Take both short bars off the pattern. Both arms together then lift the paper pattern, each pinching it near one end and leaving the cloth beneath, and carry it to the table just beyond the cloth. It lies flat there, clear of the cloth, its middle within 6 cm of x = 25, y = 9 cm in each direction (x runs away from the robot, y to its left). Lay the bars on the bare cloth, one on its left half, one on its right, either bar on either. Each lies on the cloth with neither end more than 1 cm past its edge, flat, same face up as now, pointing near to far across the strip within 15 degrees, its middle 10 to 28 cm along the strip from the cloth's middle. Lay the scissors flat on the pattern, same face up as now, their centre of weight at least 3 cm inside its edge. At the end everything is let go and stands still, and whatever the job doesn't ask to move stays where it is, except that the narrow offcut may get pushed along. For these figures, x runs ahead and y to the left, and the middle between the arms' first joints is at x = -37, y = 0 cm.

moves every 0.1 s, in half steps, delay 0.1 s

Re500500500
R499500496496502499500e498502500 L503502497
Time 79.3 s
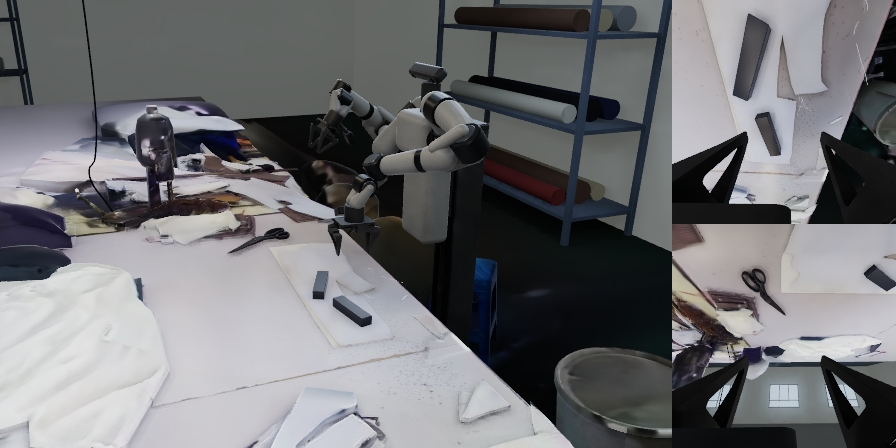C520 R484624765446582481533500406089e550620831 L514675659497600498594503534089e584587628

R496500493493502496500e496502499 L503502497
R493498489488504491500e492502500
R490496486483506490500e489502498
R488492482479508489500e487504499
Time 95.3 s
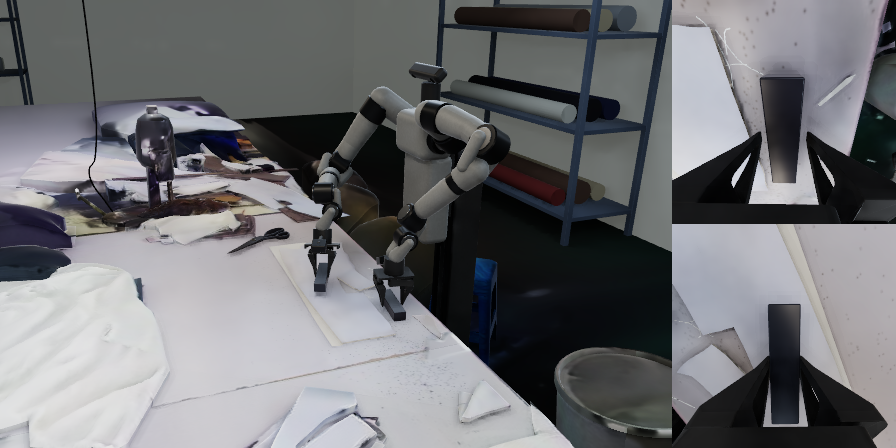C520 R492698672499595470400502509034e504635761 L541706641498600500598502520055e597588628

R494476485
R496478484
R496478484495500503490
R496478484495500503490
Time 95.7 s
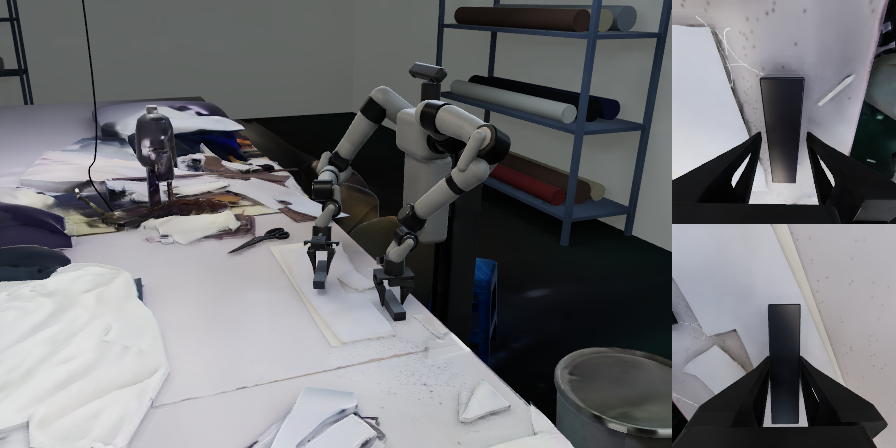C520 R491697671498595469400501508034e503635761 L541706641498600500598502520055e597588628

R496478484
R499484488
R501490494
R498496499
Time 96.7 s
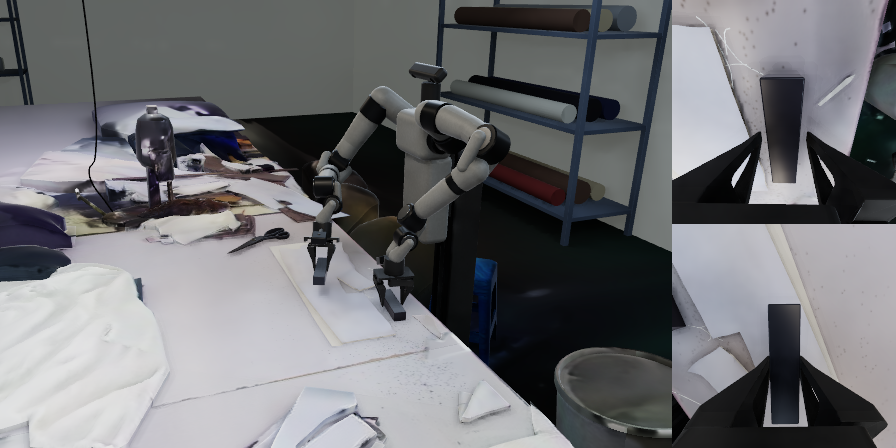C520 R492693671497594466400500507034e503634763 L541706641498600500598502520055e597588628

R535510570503490497490
R531510569501490498490
R531510569502490500490
R533508570502488500490
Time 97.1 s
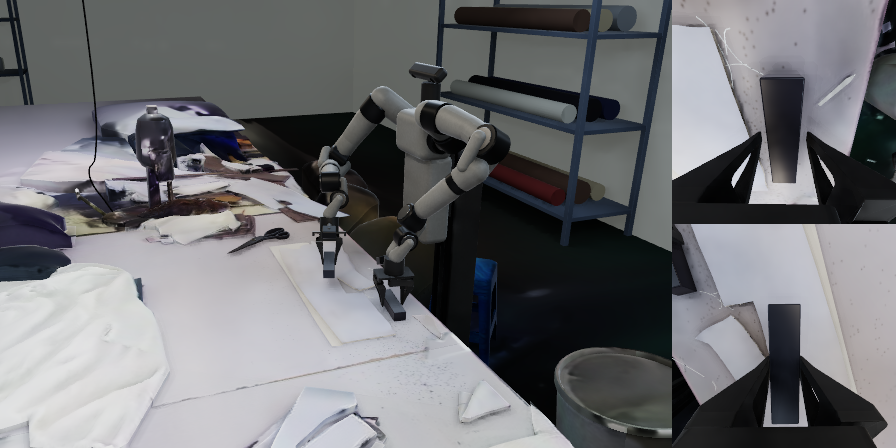C520 R498693683500594467400500499034e503632775 L541706641498600500598502520055e597588628

R532508566502490500490
R529508569502490500490
R529506571502490500490e503454565
R529506571501490498490
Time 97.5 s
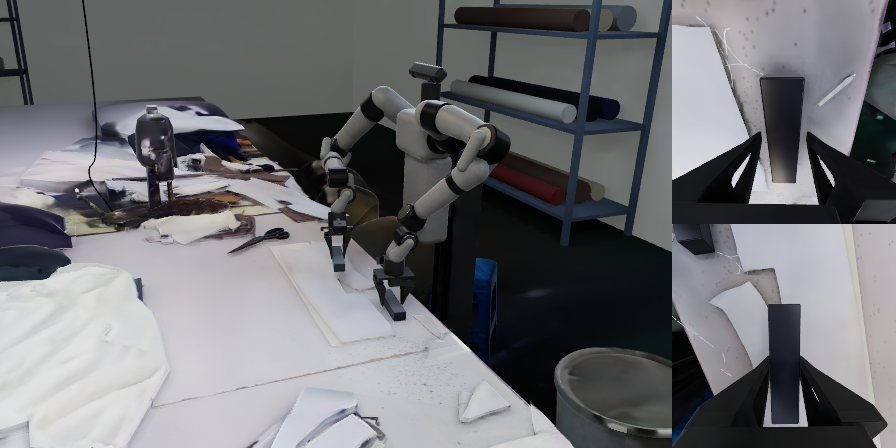C520 R505694696502594467400499491034e504627787 L541706641498600500598502520055e597588628

R529506571501490498490
R529506571500490500490
R529506571502490500490
R530506573502490500490
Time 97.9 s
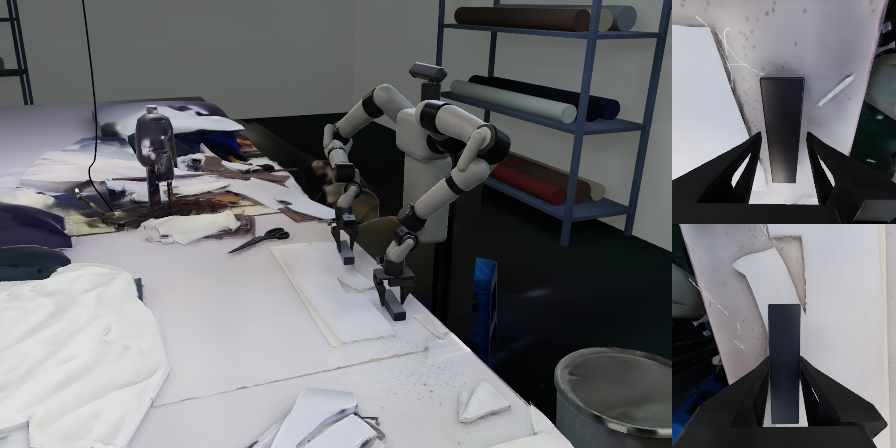C520 R511694708505594467401500484034e506617799 L541706641498600500598502520055e597588628

R530506573502490500490
R532506573502490500490
R532508573501490498490e525430537
R531508571501490498490e526428533
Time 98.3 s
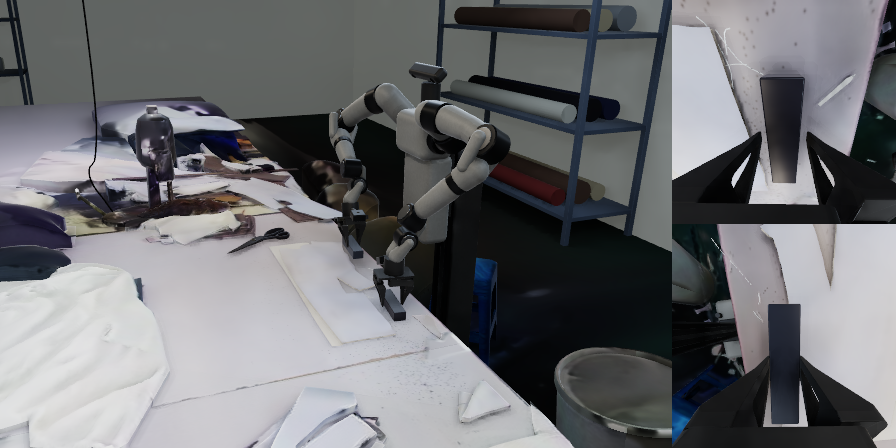C520 R518694721508594467403500476034e510607808 L541706641498600500598502520055e597588628

R522508567502492500490
R505508548
R506520527
R511532514501498498490
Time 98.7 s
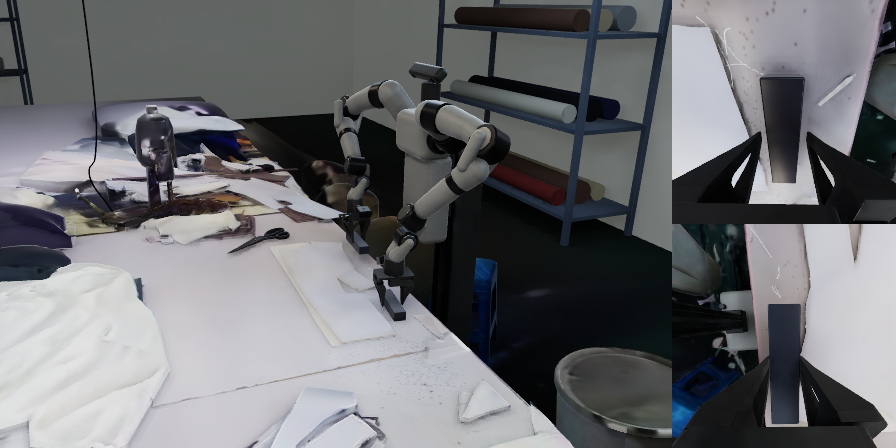C520 R521695730509594468404499471034e514597813 L541706641498600500598502520055e597588628

R516540517e493506489
R513536522e493502489
R506526515
R500518508500500500490
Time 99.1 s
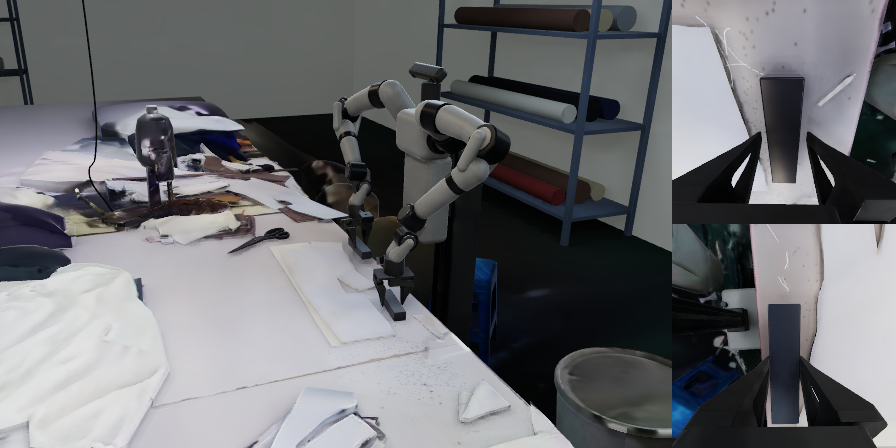C520 R523700732511594468405501470034e513598811 L541706641498600500598502520055e597588628

R504518509
R507520511
R507520511
R505520511
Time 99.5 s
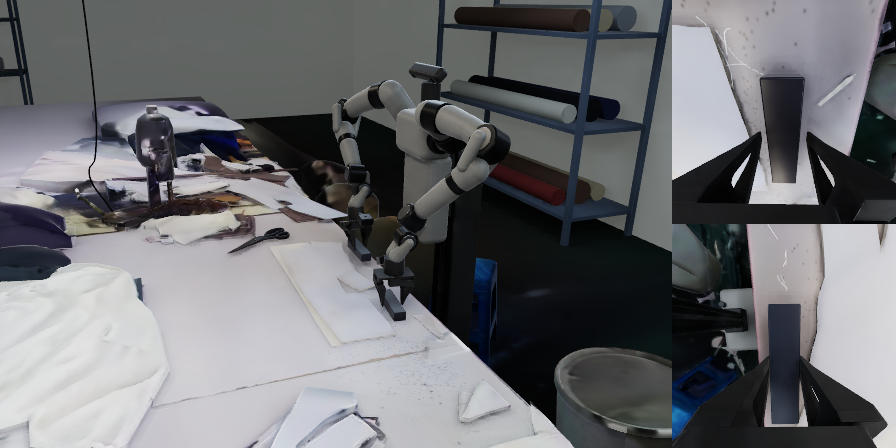C520 R523702732510594468405500470034e513600811 L541706641498600500598502520055e597588628

R504520509
R504518509
R504512507500500500522e497498495
R502510508500500500522e497494495
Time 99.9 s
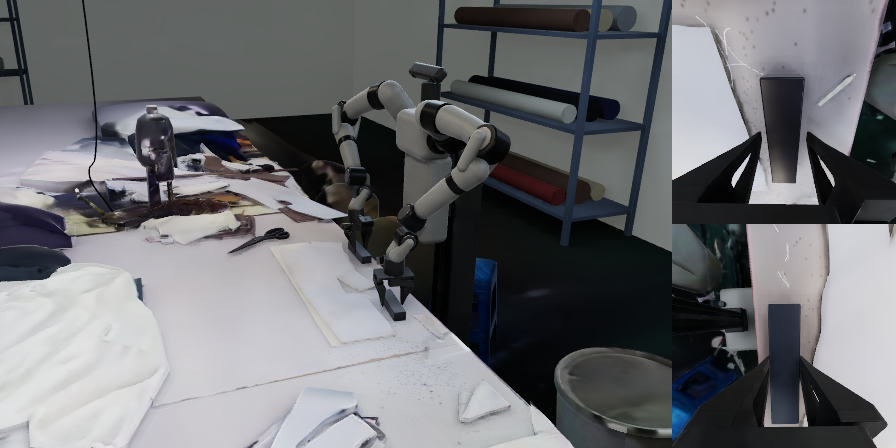C520 R523704732510594468405500469034e512601810 L541706641498600500598502520055e597588628

R503508512502500500521
R506516523507502496500
R508518525507502496500
R505514521505502497500
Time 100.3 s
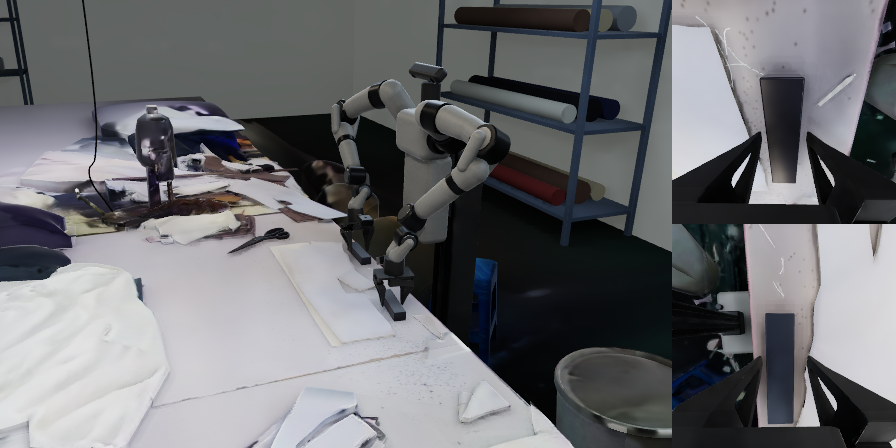C520 R522703730509593465405498469055e511600809 L541706641498600500598502520055e597588628

R508510515
R504506509
R503504505
hold
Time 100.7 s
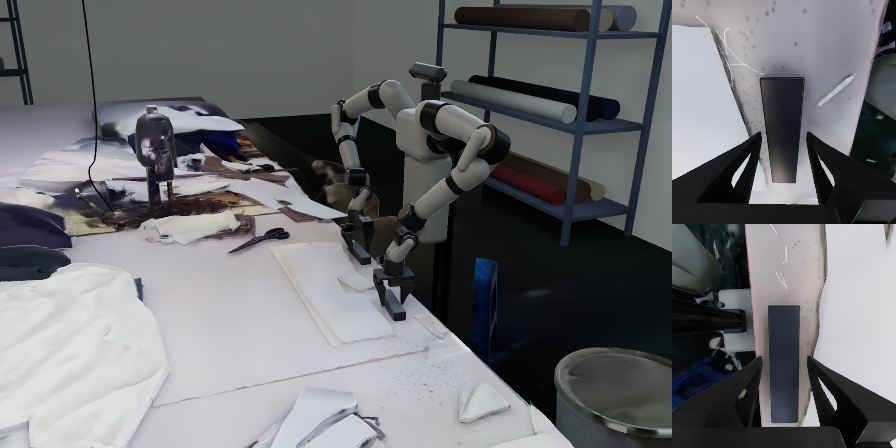C520 R523704732510594467405499469055e512600809 L541706641498600500598502520055e597588628

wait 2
R500482502 L500476500
R500462500 L500454500
R494438501501494504500 L496432491499510502500
R486426503502490510500 L491426478497518505500
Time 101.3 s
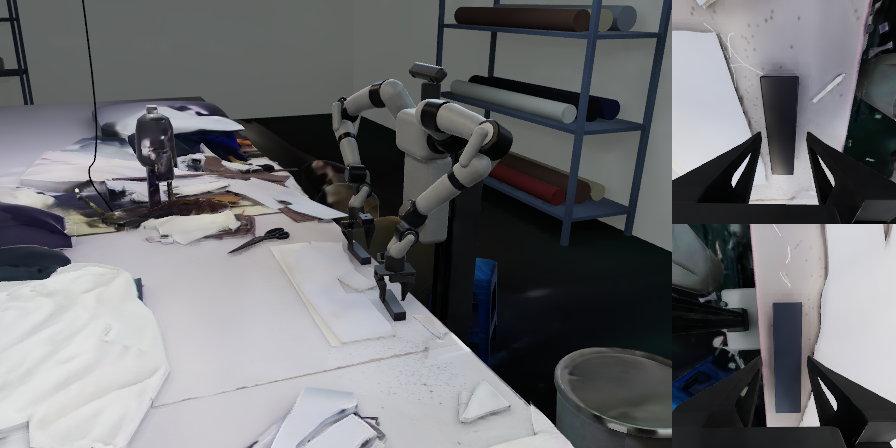C520 R523701733511594468405501469055e513597811 L542701641498600500598501519055e599585629

R477446514504482518500 L494450465495528505500
R471468515505474521500 L494472458494534508500
R472486519507472523494e503454485 L492488457494536508494
R469490516506472523494e500460482 L492494450492534508494
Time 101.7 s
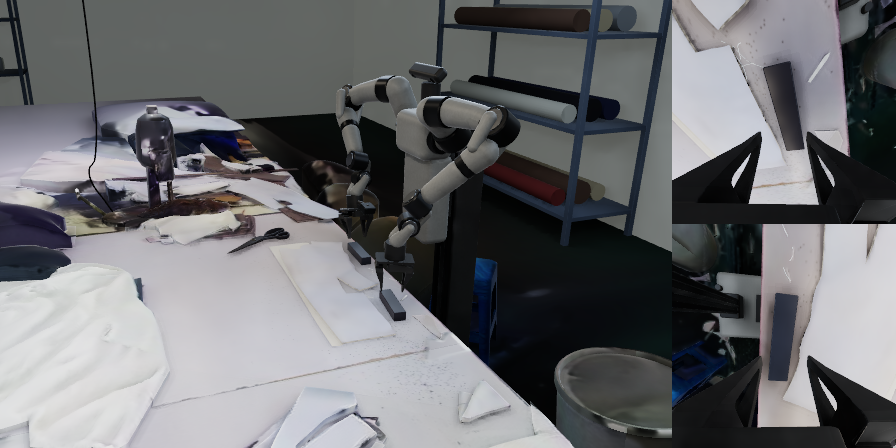C520 R520692737506596474410494456054e516586812 L540694637494600500600506497054e603578632

R464494513506470523494 L489494451492536508494
R462494515507470521500 L491496455492536508500
R471498517510470518500 L491496453492534508500
R469498518511470520500 L492496457492534508500
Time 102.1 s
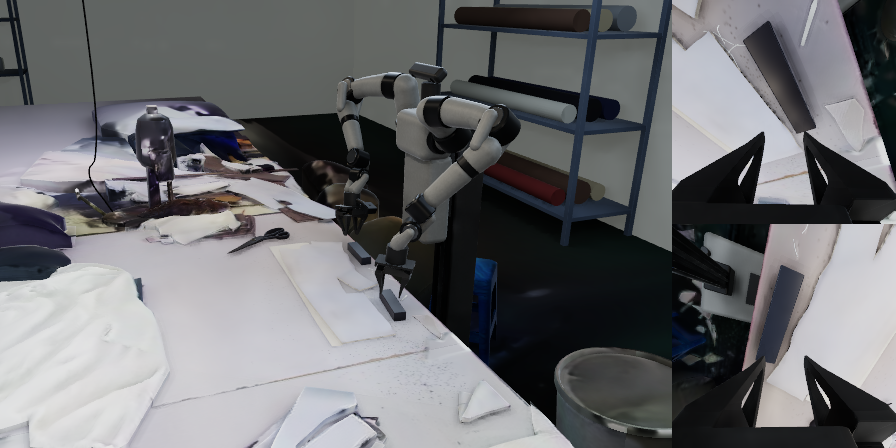C520 R515692742497598480422485439047e516580809 L539693629488599498595511471047e603577632

R468496514509470520495 L492498459491536506495
R471496517510470518495 L493500461491536506495
R471496517512470518494e506488499 L488500460490536509495
R471496515512470518500e506492501 L489500463489536507500
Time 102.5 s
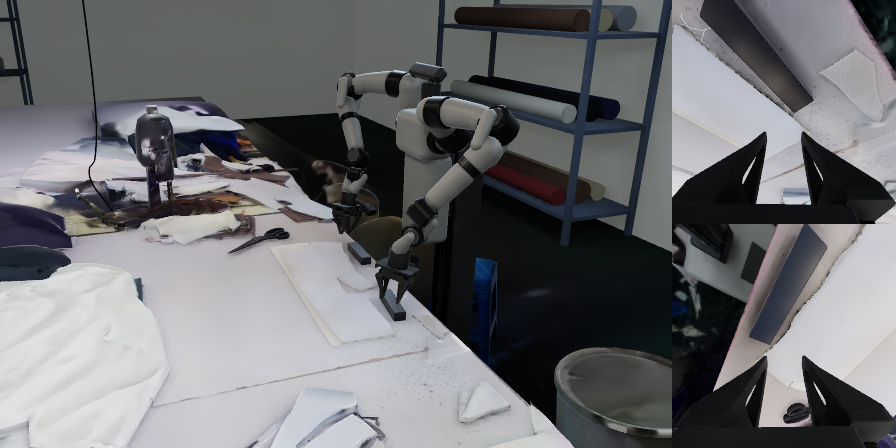C520 R510692746488598487439482423042e516576806 L537693620482598495584512447042e602577631

R474498519512472516500 L489500463489536507500
R476500520514472515500 L487498462489536507500
R469498516514470515495 L489500462489534507494
R470496513514470515495e504494501 L489500463489534507494
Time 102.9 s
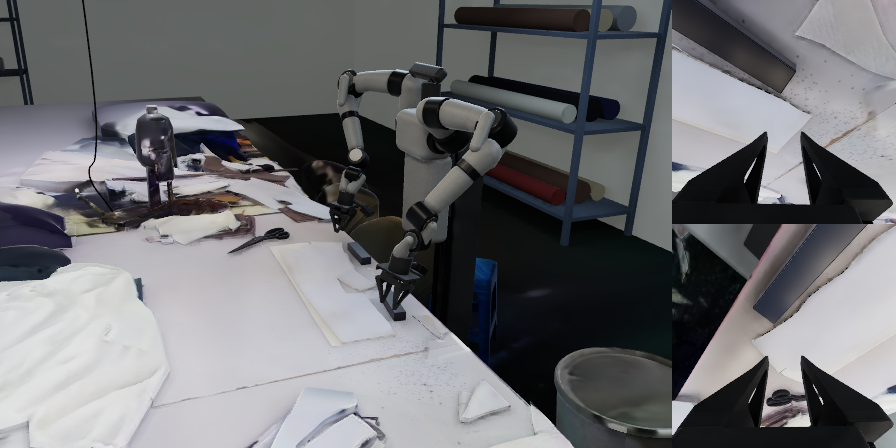C520 R505693751480598493456485411038e517574806 L536693613476597493567511426039e601579630

R469498518516470515495e508500508 L491500463489536505495
R476500520517474512500 L491500463487536505500
R476506518517474510500 L490504465487532505500
R478508513514476509500e496506501 L489508472489526505500
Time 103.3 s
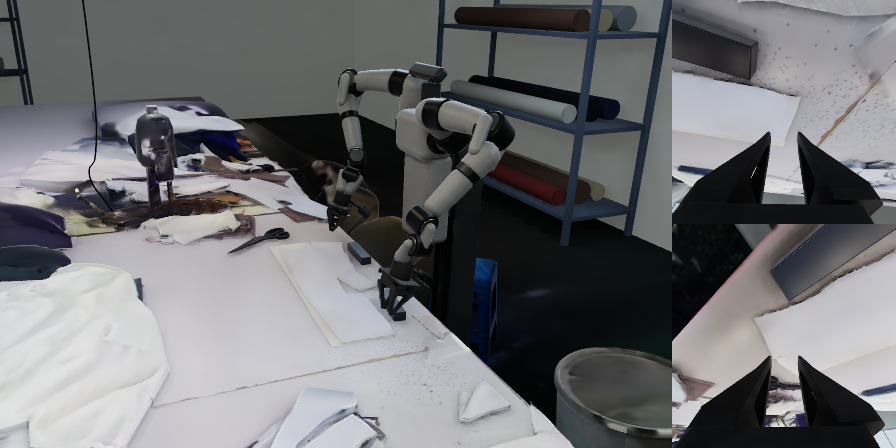C520 R499693756471596500476493403032e517573805 L535693606471595491545506411033e599581629

R479506507510480508500e500514510 L488506476491522504500
R492512508505490505500 L490508484495514503500
R497514503502494501500 L491510490497506503500
R500512498 L492512494499504502500
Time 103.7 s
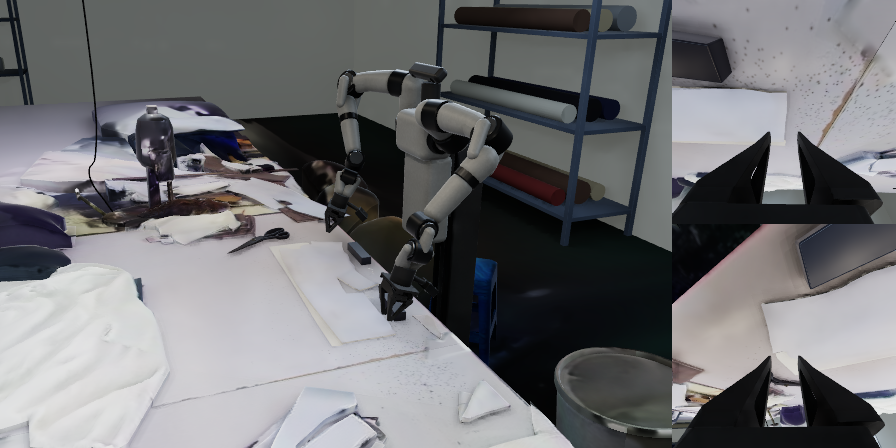C520 R496695758467594503487499401032e516574806 L534695602468594490534502406033e598583628

R497508497500496502500e505524521 L493510496
R497508495e508526527 L494508491497504503500
R500510502 L492506494497504503500
R510512498501498498500 L494508493499504502500
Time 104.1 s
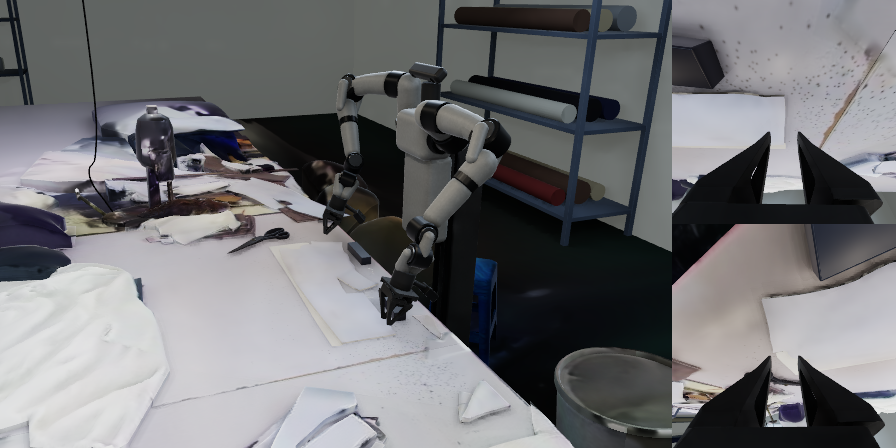C520 R495697759465594504488500401032e517578808 L534698601468594490531501405033e597585628

R503504493 L493504496
R501500494e508512517 L493500496
R497498495e510512518 L493496496
L493496496
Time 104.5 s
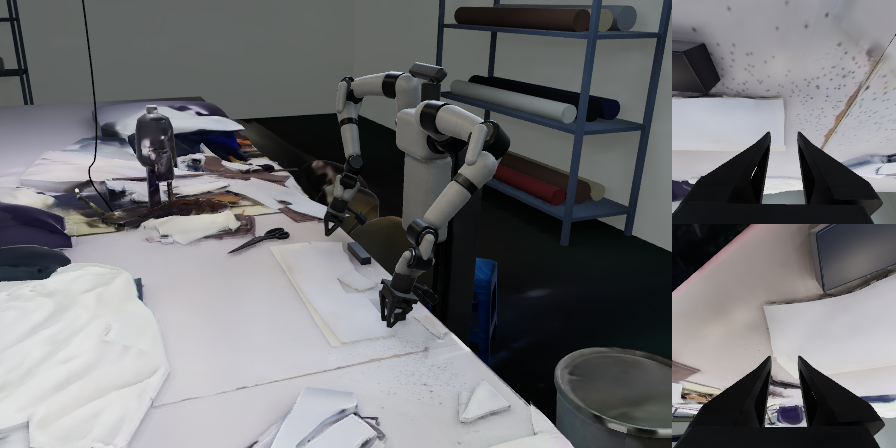C520 R495698759465593505489501401032e517580809 L534699601468594491530501405033e596586628

R509500494 L493496496
R506498490 L495498497
R503498495
R501498496
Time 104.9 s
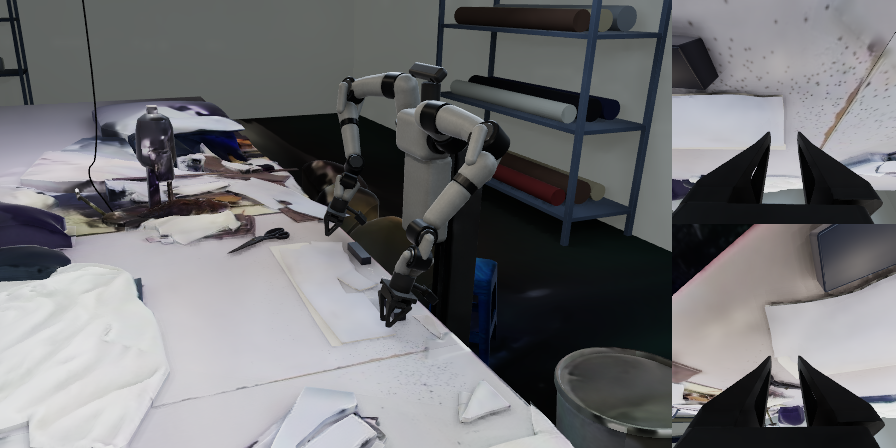C520 R495698759466594505489501401032e517580810 L533699601467594491530501405033e596586628

R499498496
hold
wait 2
R504514509 L504512509
R507528519 L509526520
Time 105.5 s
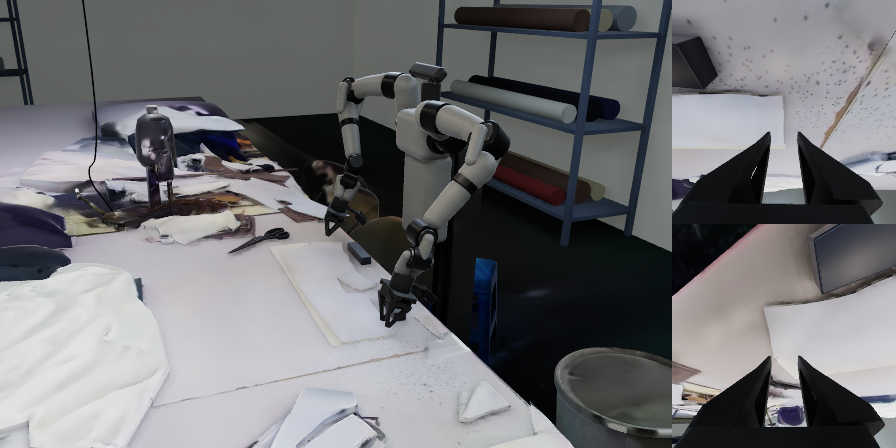C520 R496698759466594504490501401032e517581810 L533699601466594490530501405033e596586628

R507538521 L511538520
R503540520e499540515 L514544515
R501532506e502538518 L505532511
R503524512 L507522503
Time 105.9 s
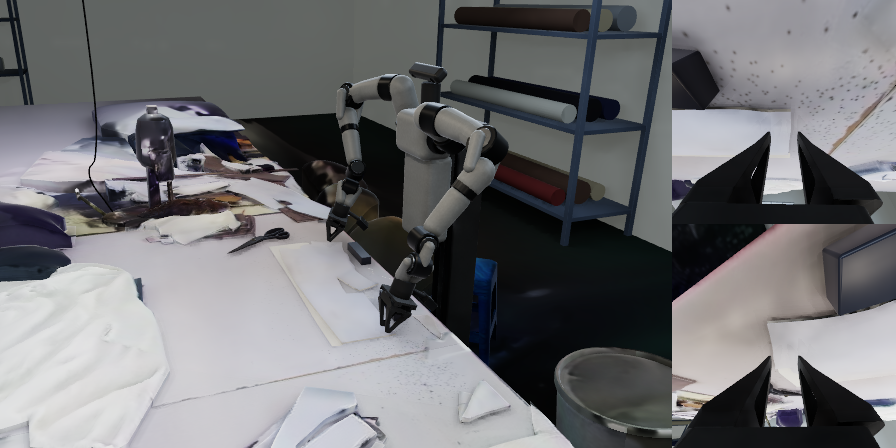C520 R496704760465594503491499400032e516585811 L534705603466594491530502405033e595589627

R508516515 L504512499
R498508511 L504506499
R496504507500500502468 L504502499498500499467
R496502507500500502468 L504502499498500499467
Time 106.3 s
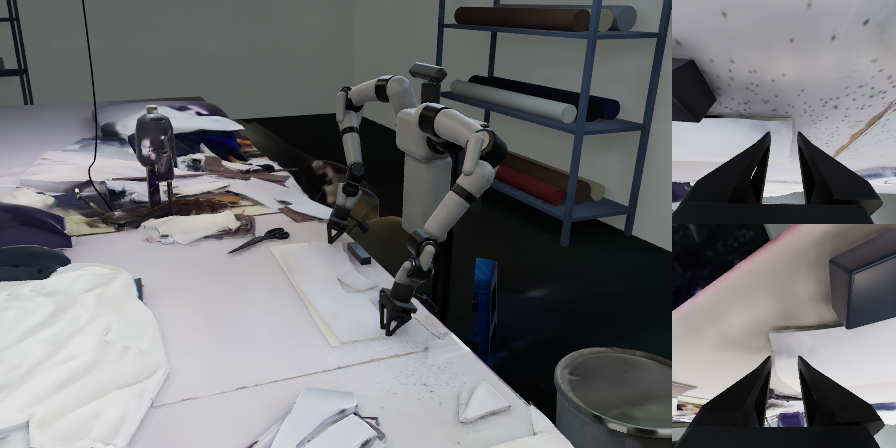C520 R498706761466594503490500400025e516588812 L534707604466594491530502405025e595591627

R496502507502502500482 L502500500500500500482
R497502503500502500492 L501500504502500500492
R499500502500500500492 L501500506500500500492
R499500502500500500492 L503500503500500500492
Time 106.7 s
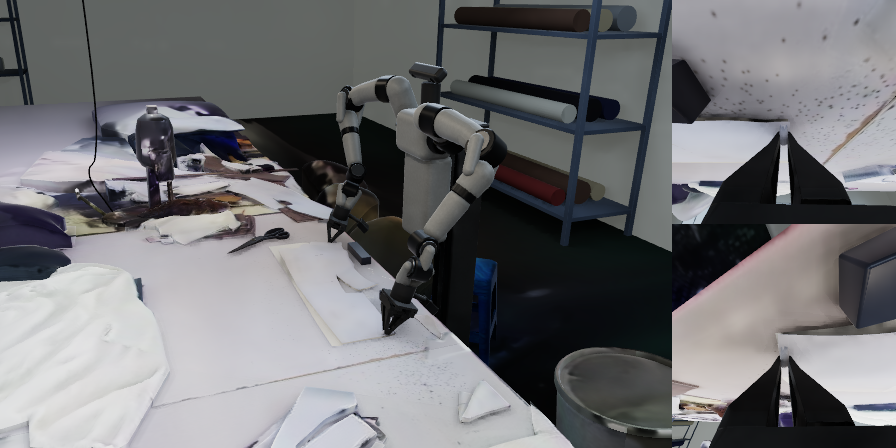C520 R497706762466594504490501401008e517588812 L534707603466594490530500405008e595590627

R496478501 L502480501
R498458500 L499456502
R498442499 L500442498
R500444502e544466531 L501440494
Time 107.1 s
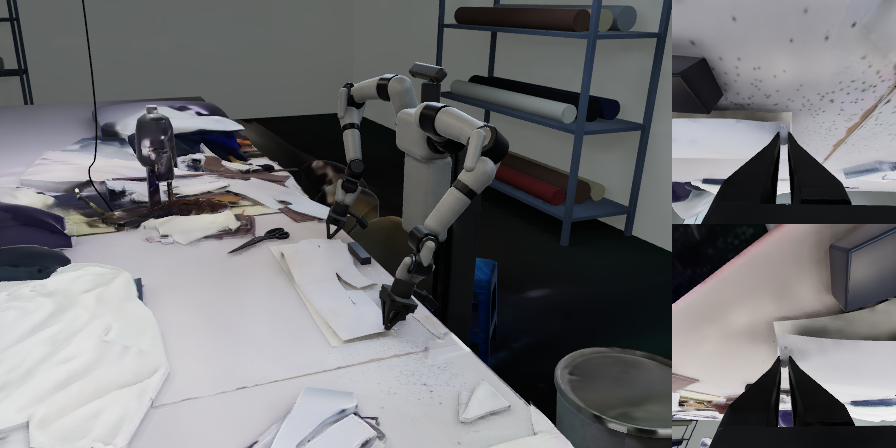C520 R497702761466594503490500400008e519585814 L534702604466594490529501404008e596588627

R501466504e532484523 L503464497
R501488506 L504486499
R507502504 L505498503
R503502503 L505500503
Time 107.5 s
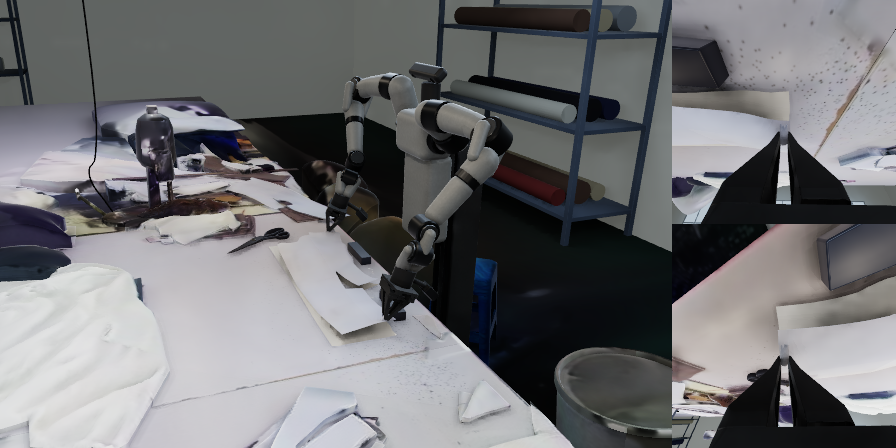C520 R496696761465594503490500400008e524581817 L534696603466593489529500404008e598583629

R503502503 L505500503
R504500501 L504500501
hold
hold
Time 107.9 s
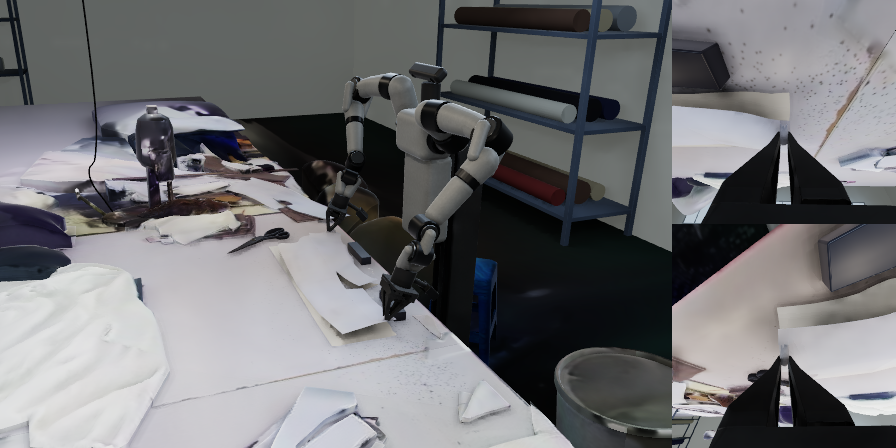C520 R496696761466594504490500401008e524581817 L534696603466593490530500404008e598583629

hold
hold
hold
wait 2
R500476498 L499476502
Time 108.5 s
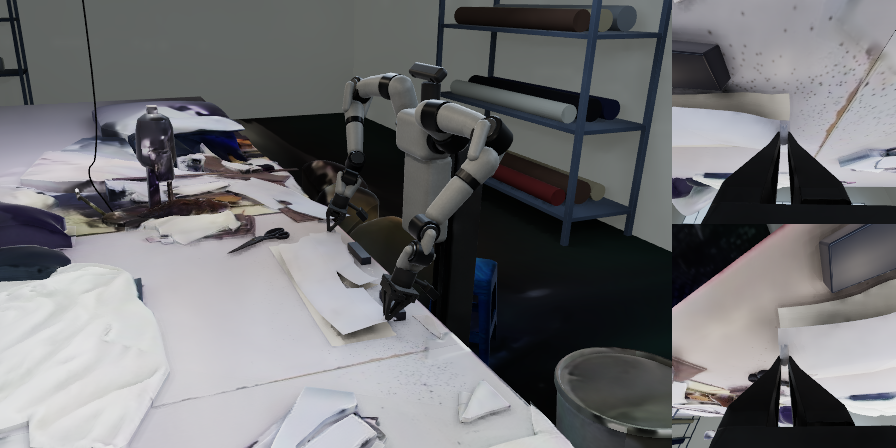C520 R497696762466594504490500401008e525580817 L534696603466594490530500404008e599583629

R500452498 L499452502
R488426495 L491424496
R480414492 L485410489
R453440482501498504492 L469436483494496501492
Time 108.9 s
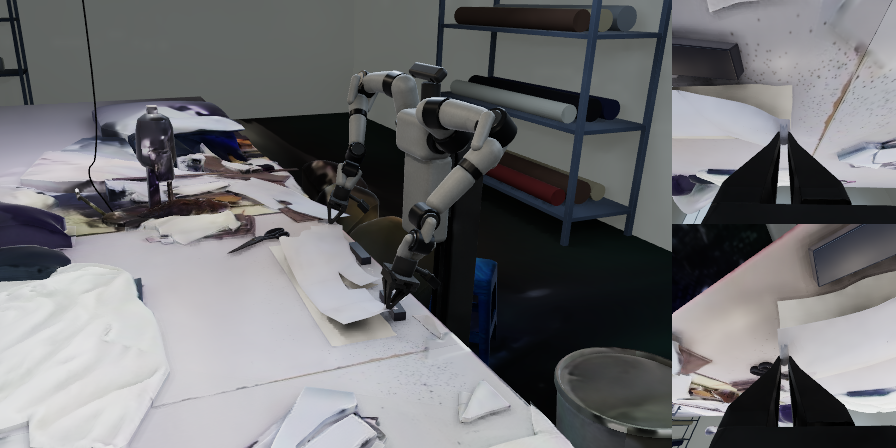C520 R498686761467594504490501400008e529575819 L535687605468594491530501404008e601578630

R429472478499496506492 L453468474493494504492
R427496476500494502492 L449492477494496501492
R434504474 L454502478496496499492
R431502471500496500492 L452500472494494501492
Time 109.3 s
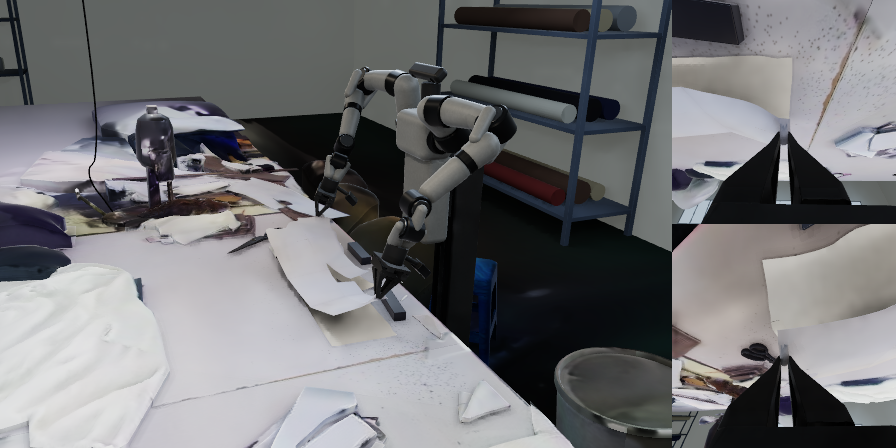C520 R485680756465594503492500400008e528573817 L527681602467594488532499405008e600577630

R430504471500494502492 L450500473496494501492
R457504483 L471502482
R459504483 L469502483496496501492
R445504478500496498492 L464504480496494501492
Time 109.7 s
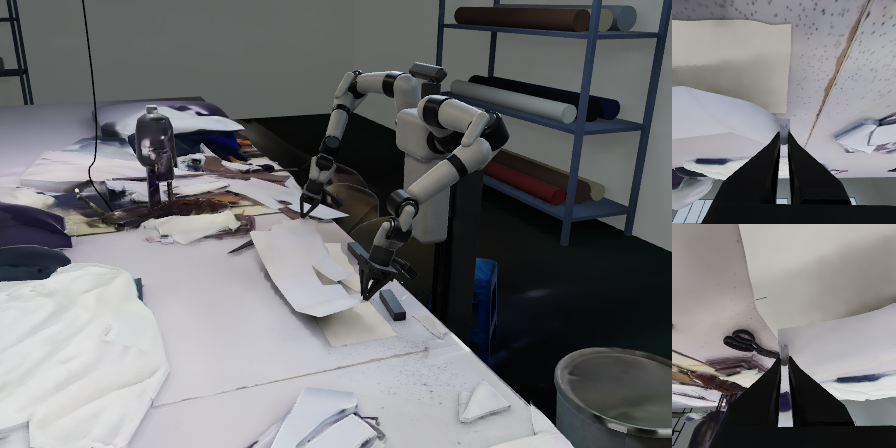C520 R474680751464593503495501400008e520576813 L520680598467593486535498406008e595581628

R423500471499494502492 L451502475494494501492
R456500480 L468502485
R460504479 L472504484498496500492
R447504474500496498492 L464504478496494499492
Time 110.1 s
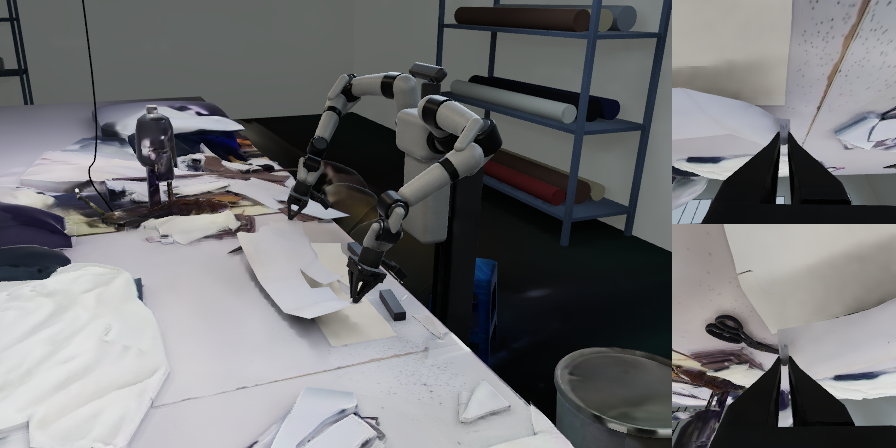C520 R463680747464593502498501400008e515578809 L513680596467593483537497407008e591584627

R425498468499494502492 L452500472494494501492
R456498478 L465502490
R458504479 L470502485498496500492
R447506476500496498492 L465504475496494499492
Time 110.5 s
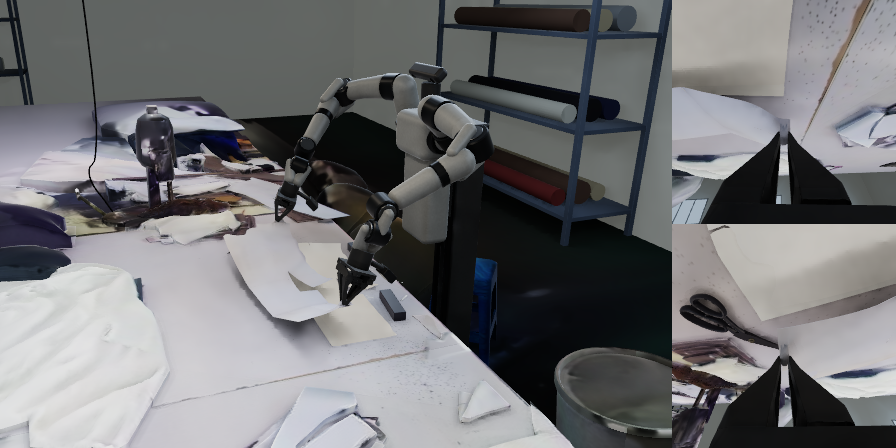C520 R453680743463593501500501400008e509581804 L506681593467593481539496408008e586588626

R427500468498494500492 L452500472494492501492
R457498473 L467504489
R460502477 L470504487496496501492
R447506476500496500492 L464502478496494501492
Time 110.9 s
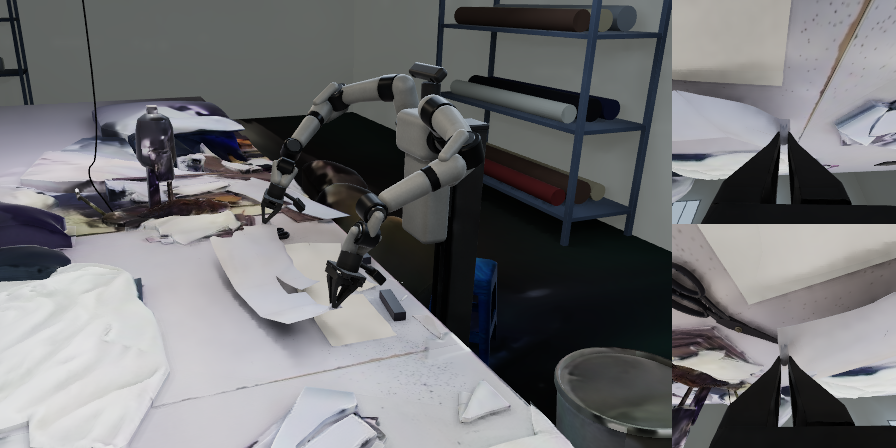C520 R442680738463593500503501400008e504585798 L500681590468592479543495410008e581592626

R426500472499496502492 L452498470494494501492
R459500473 L468502487
R459504475498496500492 L468506487496496501492
R447512476500494500492 L462506478494494501492
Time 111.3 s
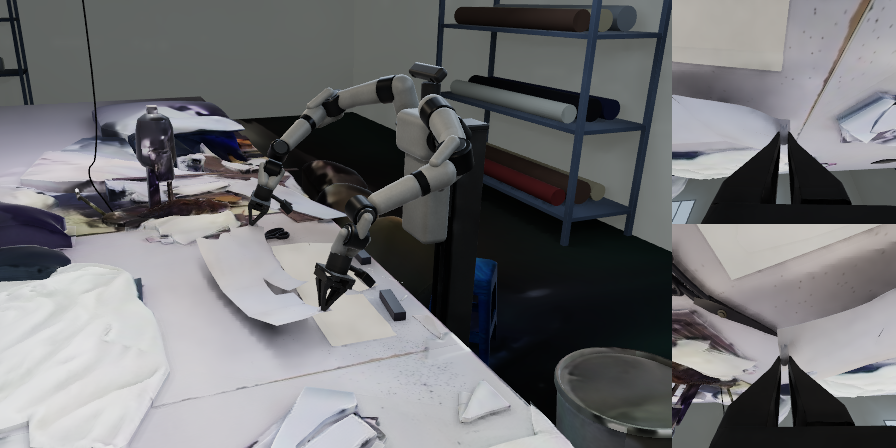C520 R431681734463593499505501400008e500589791 L493681587468592477545493411008e575596626

R430510471 L454506472494494501492
R449532469498494499492 L460532487496496501492
R465556473 L469554491
R480562484 L480560494
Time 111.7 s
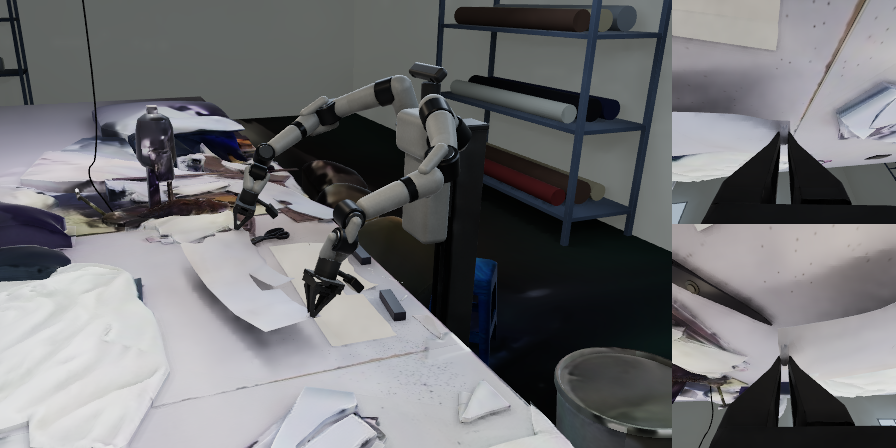C520 R419684730461592498508501400008e496596781 L486684582468591472548490413008e568601628

R494562491 L489564498
R498554492 L491556498
R499542496 L496546499
R500538502 L498540499
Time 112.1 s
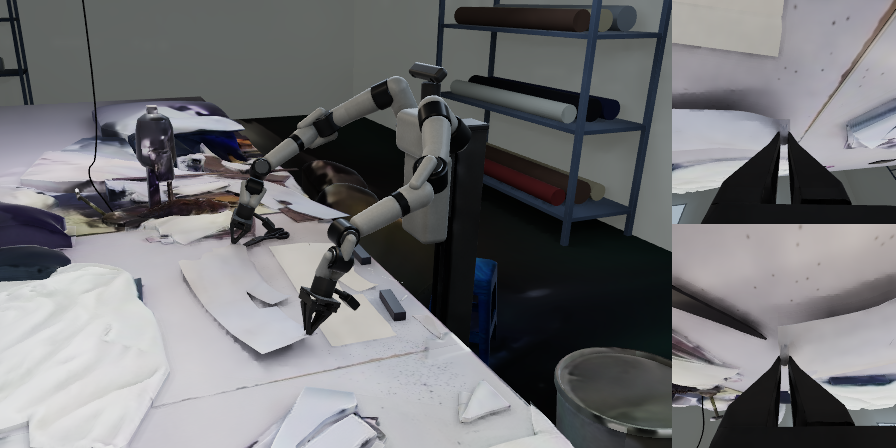C520 R417696729463593498509502400008e494603774 L485695581469591473548490413008e562609631

R498530500 L497530495
R498526500 L495526497
R498522500 L498524499
R498516500 L497520497
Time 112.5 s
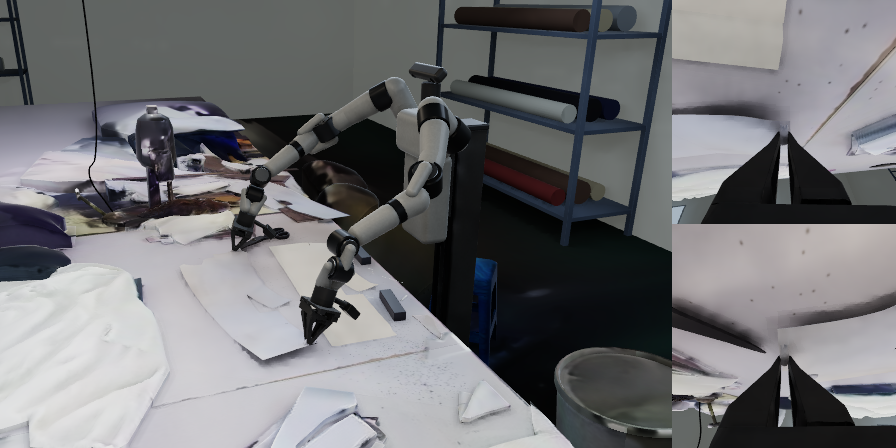C520 R417702729463593498509502400008e494607771 L485701581469591473548490413008e559612633

R498514500 L497516497
R498512499 L498514499
R498512500 L498514499
R500512500 L498514499
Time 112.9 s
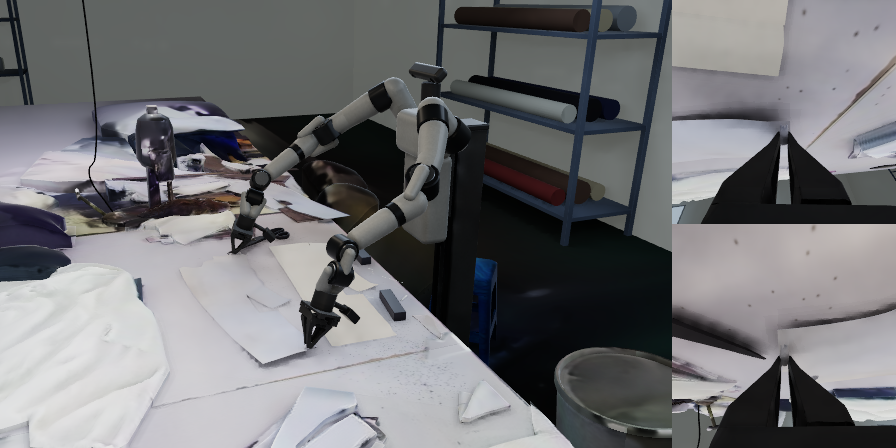C520 R417704729463593498509502400008e495609769 L484704581469591473548490413008e557614634

R500512500 L500516498
R500510500 L498512499
R500506498498500500518 L498508499498498500518e487496507
R498500499498500500518 L498504499499498502518e489494507
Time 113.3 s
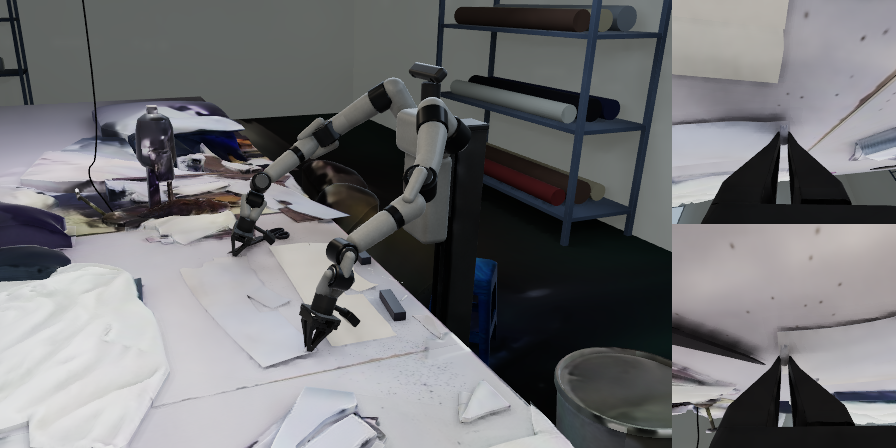C520 R417706729463593498509502400009e495610768 L485706580469591472548490413009e556615635

R498500499498500500514 L496498499500498502514
L491492496
L495496497
hold
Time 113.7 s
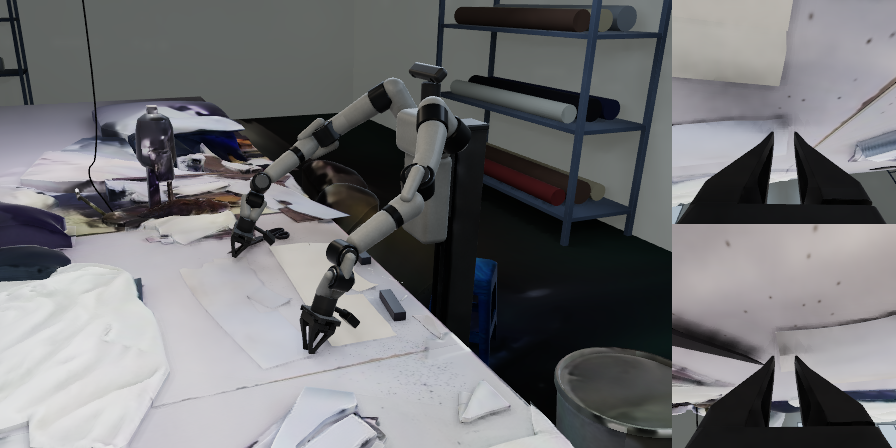C520 R417706729462593498509501400024e495610768 L485706581468591472549491413024e555615635

hold
hold
hold
hold
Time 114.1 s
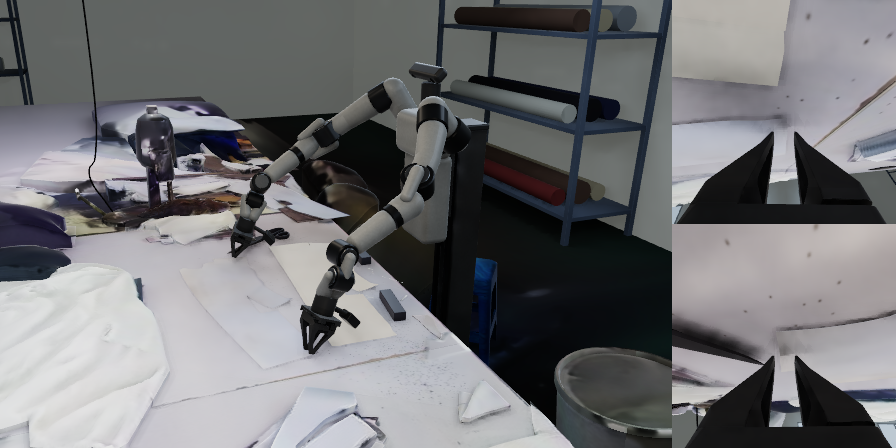C520 R417706729462593498509501400024e495610769 L485706580469591472549490414024e555614635

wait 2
R500474500 L498476500
R500450502 L498452500
R498428509498510500500 L514422507502492500500
R497420521496520499500 L532408513504482501500
R501446531493528496500 L552438527510476500507
